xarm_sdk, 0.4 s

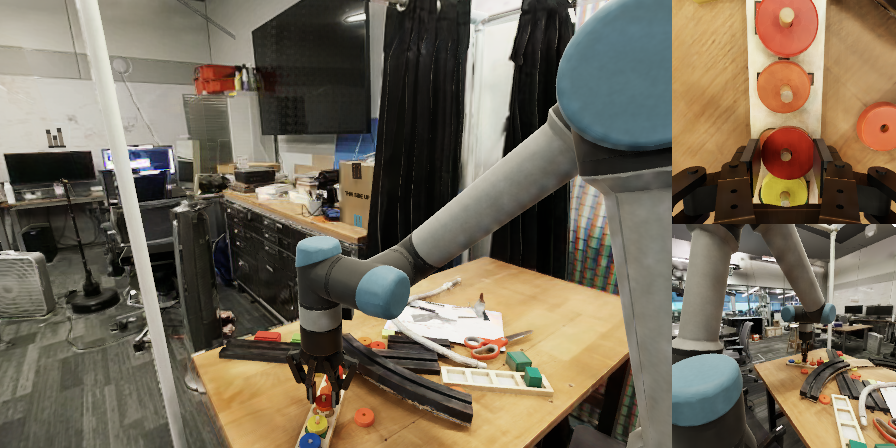R 468 204 49, -1 0 -100, -82 -57 1, 33. Camera 31 547 524, 73 -64 -25, -66 -75 -2
arm.set_servo_cartesian([468.0, 204.1, 48.5, 179.7, 0.2, -55.2])
arm.set_gripper_position(335)

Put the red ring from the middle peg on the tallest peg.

arm.set_servo_cartesian([471.4, 203.8, 82.7, 180.0, 0.1, -55.2])
arm.set_gripper_position(0)
